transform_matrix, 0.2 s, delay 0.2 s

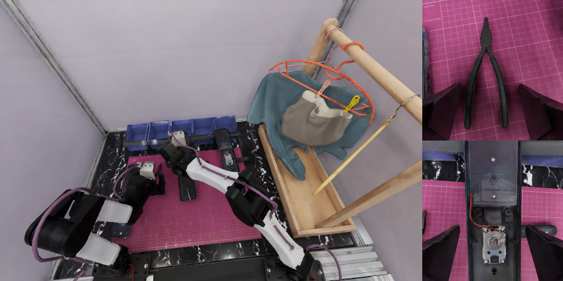R 429 131 89, 81 13 -58, 19 -98 4, 86. L 332 258 21, 87 -5 -49, -6 -100 0, 78. Camera -45 -30 817, 62 3 -78, 3 -100 -2
right matrix: 0.558 0.189 0.808 0.429 0.145 -0.981 0.129 0.131 0.817 0.045 -0.575 0.089; gripper: 0.086
left matrix: 0.486 -0.063 0.871 0.332 -0.032 -0.998 -0.054 0.258 0.873 -0.002 -0.487 0.021; gripper: 0.078

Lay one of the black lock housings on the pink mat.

right matrix: 0.573 0.200 0.795 0.435 0.142 -0.979 0.144 0.132 0.807 0.030 -0.589 0.073
left matrix: 0.481 -0.053 0.875 0.328 -0.032 -0.999 -0.043 0.261 0.876 -0.007 -0.482 0.018; gripper: 0.077
